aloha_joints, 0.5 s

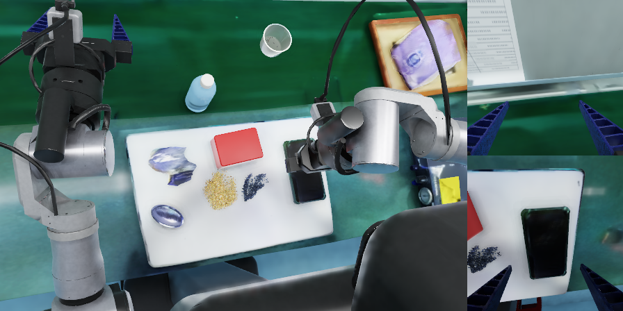R joints -52 -63 62 -128 -66 91 -14, 236 -214 70, -1 -9 -100, 1 -100 9, 99. L joints -9 8 6 -114 18 43 98, 532 227 176, 94 -13 -30, -13 -99 3, 103. Camera 168 185 850, 13 -27 -95, -13 -96 26
[-0.151, 0.137, 0.109, -1.988, 0.314, 0.750, 1.708, 1.00, -0.916, -1.094, 1.078, -2.229, -1.147, 1.580, -0.250, 0.95]

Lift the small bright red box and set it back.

[-0.151, 0.137, 0.109, -1.988, 0.314, 0.750, 1.708, 1.00, -0.967, -0.884, 0.974, -2.097, -1.177, 1.669, 0.417, 0.96]
